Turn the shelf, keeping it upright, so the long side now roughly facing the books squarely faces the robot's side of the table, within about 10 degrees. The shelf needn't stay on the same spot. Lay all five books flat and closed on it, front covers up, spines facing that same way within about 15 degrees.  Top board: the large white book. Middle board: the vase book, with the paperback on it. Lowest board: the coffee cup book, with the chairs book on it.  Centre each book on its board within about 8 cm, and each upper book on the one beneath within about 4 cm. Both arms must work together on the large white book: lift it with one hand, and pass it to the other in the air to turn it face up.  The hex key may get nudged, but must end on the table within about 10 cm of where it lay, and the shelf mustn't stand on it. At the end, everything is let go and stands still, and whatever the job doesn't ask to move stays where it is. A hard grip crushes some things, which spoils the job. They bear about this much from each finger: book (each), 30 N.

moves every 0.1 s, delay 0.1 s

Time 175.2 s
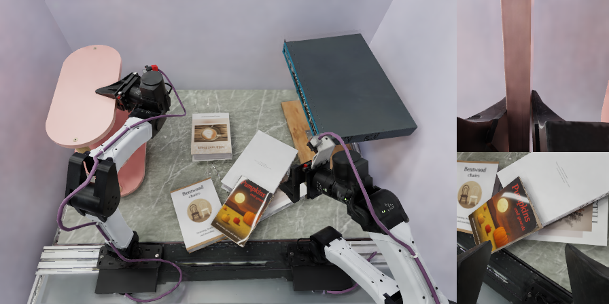C558 R549675336447557563584522550080 L409653394408501539501600500016

L513456498507520499490
L512455498508525500490
L512453498509530500490
L511451498510531500490
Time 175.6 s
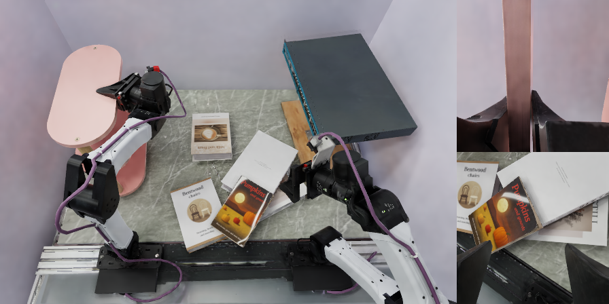C558 R549675336447557563584522550080 L409653395411501546501600499016

L509449499511531501490
L507446500512531501490
L505444503514532501490
L506441506515533502490
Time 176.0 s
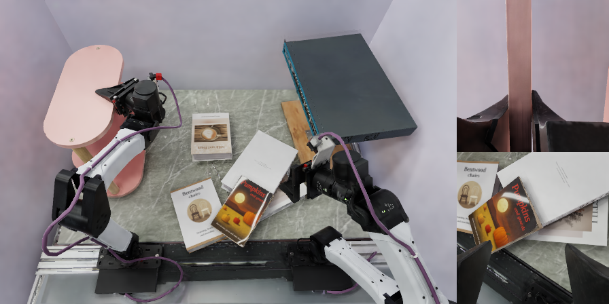C558 R549675336447557563584522550080 L409653394420503561502600498016

L508438509517535503490
L512436512518537503490
L514434515520539504490
L517431516521540504490
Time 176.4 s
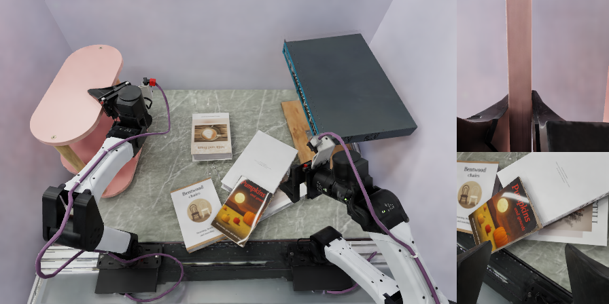C558 R549675336447557563584522550080 L404652393430505571502600496016

L522432515522535503490
L528433512522530503490
L532433509523526503490
L532434507523524502490
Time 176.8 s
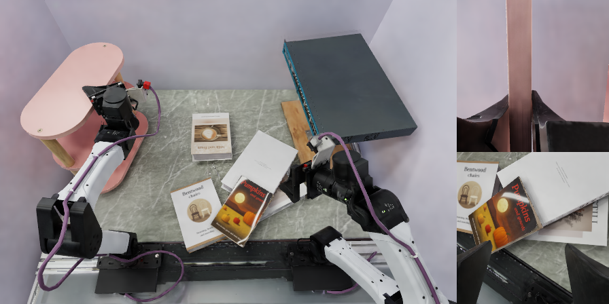C558 R549675336447557563584522550080 L401651396440506579502600494016

L531434506523523502490
L531434505523522501490
L528432508524527502490
L523430509525531502490
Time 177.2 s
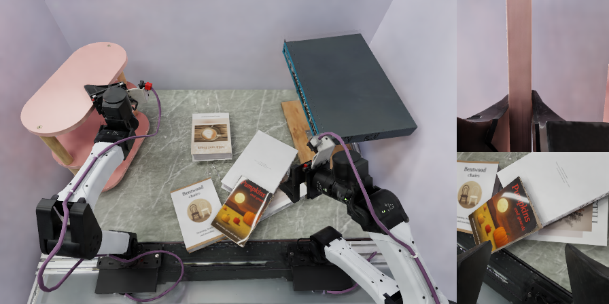C558 R549675336447557563584522550080 L402651397444506583501600493016

L517429511526533503490
L511427510527532503490
L510428505527524503490
L510426504528523505490
